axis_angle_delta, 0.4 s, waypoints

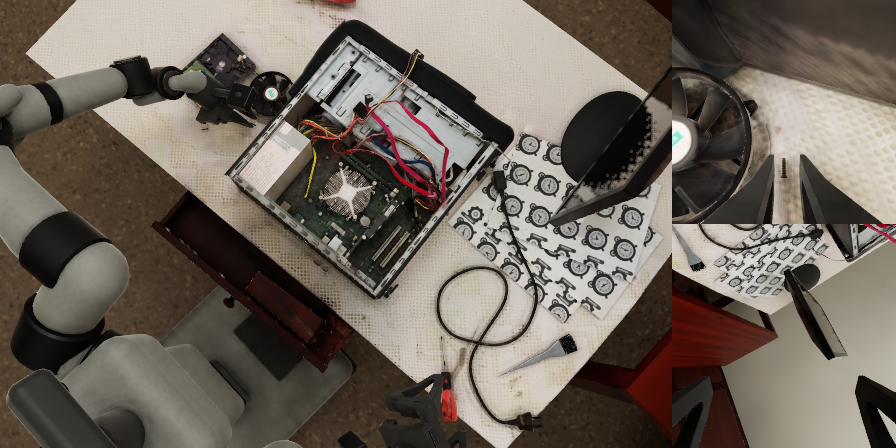R 279 -255 381, 77 3 -64, 30 87 40, 89. L 402 324 28, 27 -61 -74, -91 -42 1, 15. Camera 263 -69 1128, 11 11 -99, 72 -69 0

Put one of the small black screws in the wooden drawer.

right gripper: 8.9
left position: 0.2 -0.1 -2.0; rotation: 0.01 0.98 -0.18 0.3; gripper: 1.5
